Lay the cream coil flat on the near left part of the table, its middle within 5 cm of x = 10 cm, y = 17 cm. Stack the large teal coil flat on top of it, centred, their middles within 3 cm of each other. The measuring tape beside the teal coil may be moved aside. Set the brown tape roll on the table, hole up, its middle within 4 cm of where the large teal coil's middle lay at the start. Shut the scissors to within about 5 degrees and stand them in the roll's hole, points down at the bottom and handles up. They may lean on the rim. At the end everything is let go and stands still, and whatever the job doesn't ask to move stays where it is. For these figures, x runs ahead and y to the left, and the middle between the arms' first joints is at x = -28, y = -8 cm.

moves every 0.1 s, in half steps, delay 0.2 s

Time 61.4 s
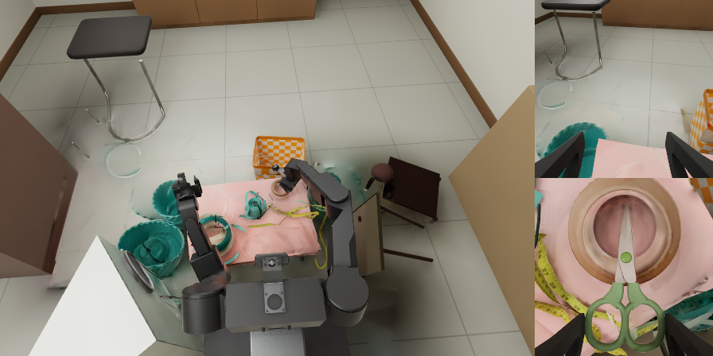C556 R521822449498600500558501581061e557739389 L407767431477529593597500524063e433807330

R496530496
R505526492
R509520493
R507518490
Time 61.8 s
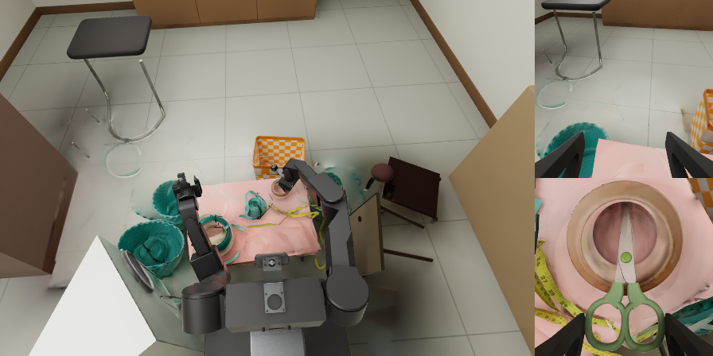C556 R519823450498600500558501581061e554740389 L407767431477529593597500524063e433807330

R507518490
R509518491
R507518490
R507514492
R504508496
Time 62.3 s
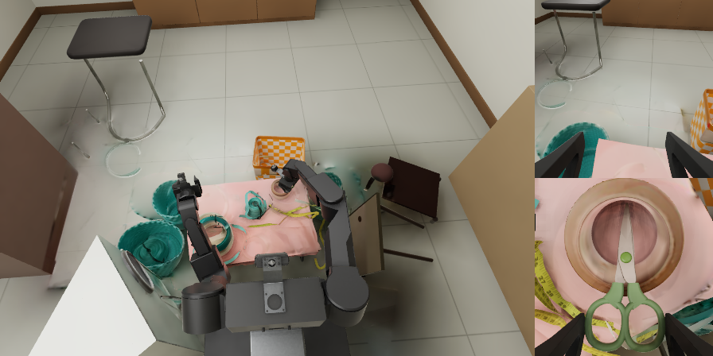C556 R519825449498600499558502582061e554741389 L407767431477529593597500524063e433807330

hold
hold
R502500500500500500520
R502502500500500500520
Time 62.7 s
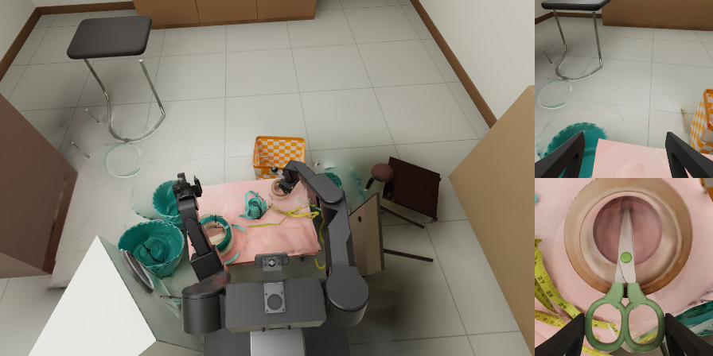C556 R519825449498600499558502582061e554742389 L407767431477529593597500524063e433807330

R500502500500500500518
hold
hold
hold
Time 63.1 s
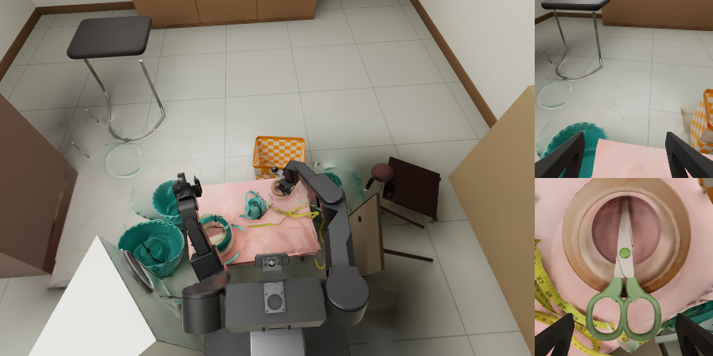C556 R520825449498600499558502581080e555742389 L407767431477529593597500524063e433807330

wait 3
R504486498
R506472496
R507448492
R504428494
R500414498504496506500
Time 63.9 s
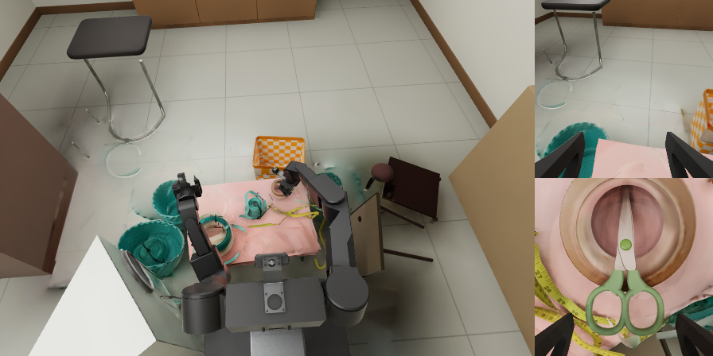C556 R523823446501600497559502581080e559739389 L407767431477529593597500524063e433807330

R494416498504496506500
R494432494504496504500
R492442495504496504500
R490458497502496504500
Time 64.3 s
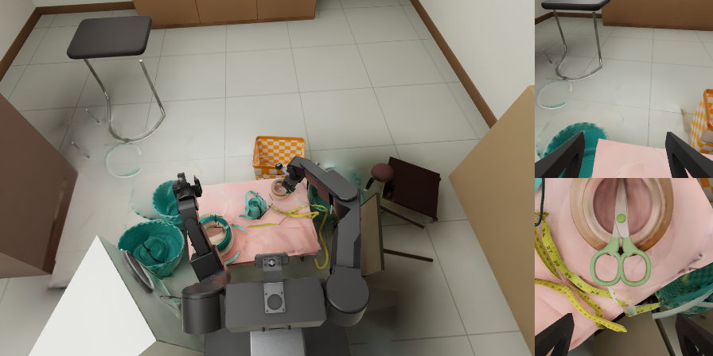C556 R525813446501600498559501581080e566734389 L407767431477529593597500524063e433807330

R488472501502496504500
R488480503
R490480503
R490480503
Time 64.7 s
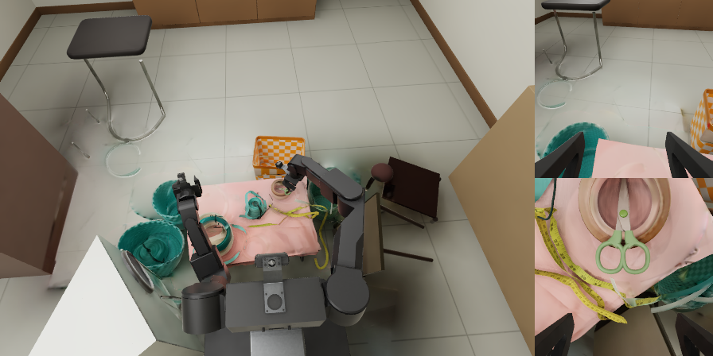C556 R525810445500600498558501581080e569732388 L407767431477529593597500524063e433807330

R490480503
R492484503
R496490502
hold
hold
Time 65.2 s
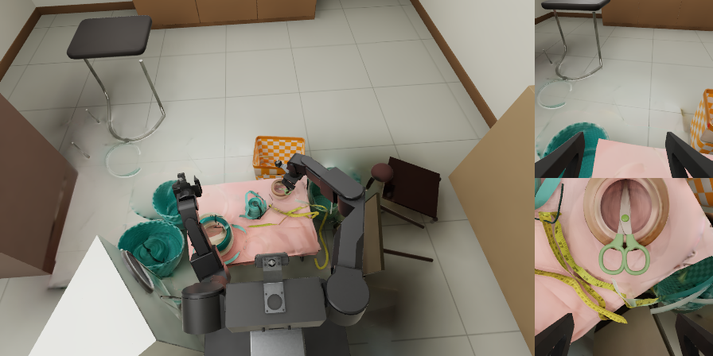C556 R524808445499600499558501582080e569731388 L407767431477529593597500524063e433807330

hold
hold
hold
hold
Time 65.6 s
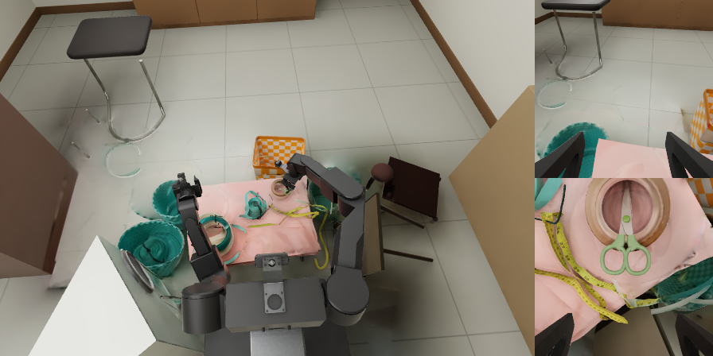C556 R524808445499600499558501582080e569731388 L407767431477529593597500524063e433807330

hold
hold
hold
hold
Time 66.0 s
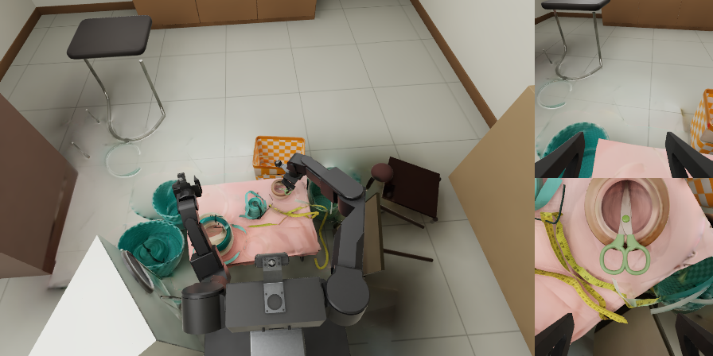C556 R524808445499600499558501582080e569731388 L407767431477529593597500524063e433807330

hold
hold
hold
hold
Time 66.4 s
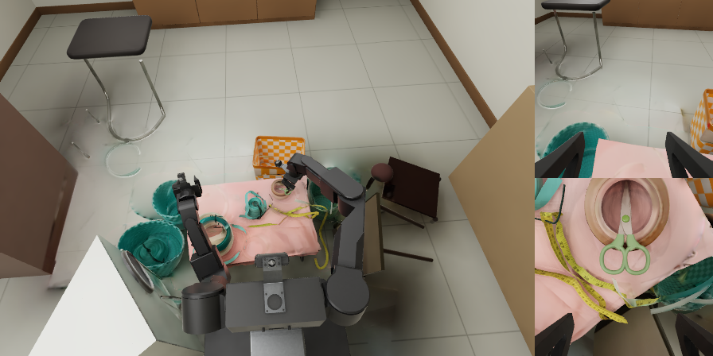C556 R524808445499600499558501582080e569731388 L407767431477529593597500524063e433807330

done
